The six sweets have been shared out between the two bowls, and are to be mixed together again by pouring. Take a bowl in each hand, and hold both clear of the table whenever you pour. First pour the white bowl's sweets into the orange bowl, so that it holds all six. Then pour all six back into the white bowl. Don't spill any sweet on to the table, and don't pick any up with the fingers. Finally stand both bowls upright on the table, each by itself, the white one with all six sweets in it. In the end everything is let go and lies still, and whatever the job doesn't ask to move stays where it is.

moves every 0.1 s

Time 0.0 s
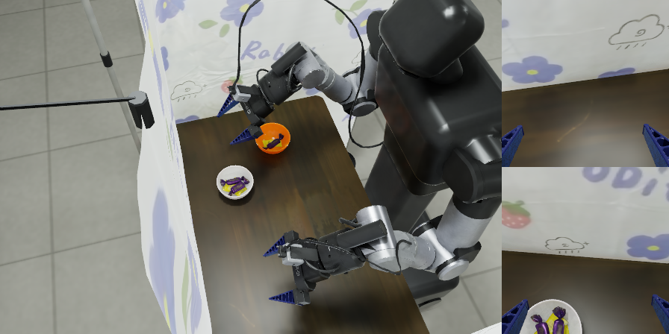C558 R477758439423555468462500592104e578756474 L505760332418556492489499599104e611757348

R507511508499503499460 L498506514501500500460
R513522516498506499460 L496512527502501500460
R517528519497507498460e538499521 L496515535504502499460e508501502
R512518512498504499460e522496527 L498511522502501499460e507498487
R513517511499503499468 L498511522501502499468
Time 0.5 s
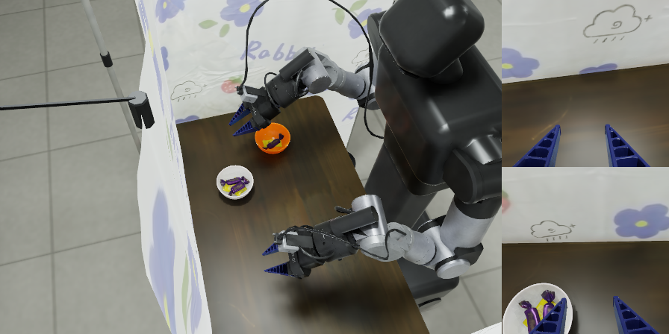C558 R482767446421555473470504595035e590756481 L503765344418557494490496599034e613758349

R517520514498505499484 L496514528502501499484
R520525519498507498500e534491517 L496516534503501499500e503500502
R513516512498505498500e518491523 L498511523e503498487
R514515511499504499500 L498511522501502499500
R517517515498506499500 L495513529502501500500
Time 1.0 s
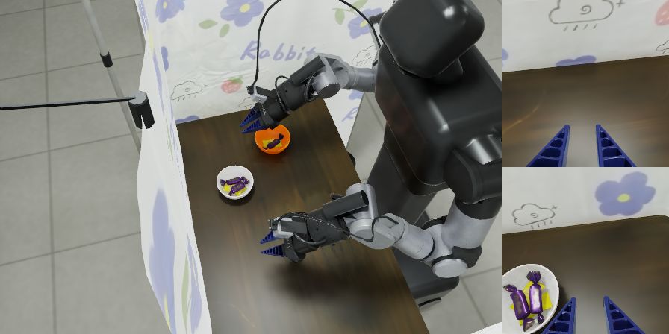C558 R489775452419555478479507597025e602753486 L502770355419558497490492599025e614758350

R522522518497507498500e530486515 L495515535503502500500e498500502
R514513512498504499500e516487522 L498511523e497498487
R516514511499503498500 L498510521501502499500
R519515515498506499500 L496513528502501499500
R523519518498507498500e527483507 L495515534503501499500e493500503
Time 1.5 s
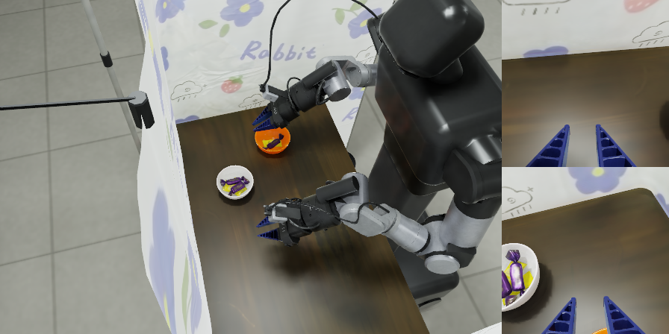C558 R499784461418556485491513599025e617746490 L499778371419559501492487599025e612758352

R515513512498504498500e514487514 L497510523e492498489
R517511511499503498500 L497510522501502500500
R521512515497506499500 L496513528502501500500
R525515518497507498500 L497516535503501499500e490500504
R516511513499505498500e513487507 L498511523e488498491
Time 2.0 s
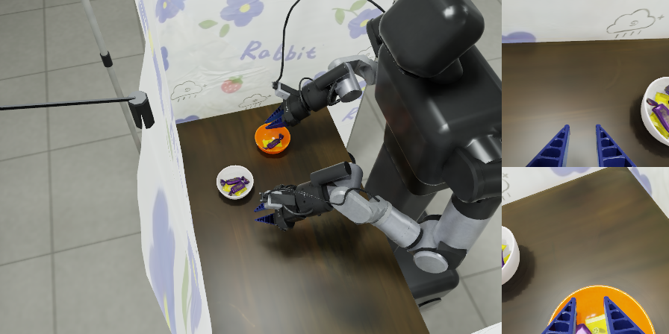C558 R508790468419557491501517598025e627738491 L498784385420559504492482598025e608758353

R517509513499505499500e512485508 L497510521500502500500
R523509513498505499500 L496513527502502500500
R526513517498506497500 L497514533503502499500e487499504
R517508512498505499500 L497510521e484497495
R515506511499504499500 L497508517500501500500
